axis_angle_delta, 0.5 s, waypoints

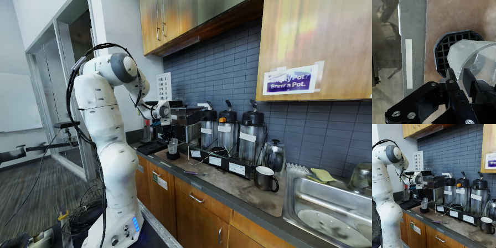R 455 211 299, 10 0 -100, 100 -2 10, 18. Camera -151 -490 625, 75 63 -19, 64 -77 -2

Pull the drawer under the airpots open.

position: -0.5 -0.5 0.0; rotation: -0.64 -0.20 -0.75 0.7; gripper: 4.0
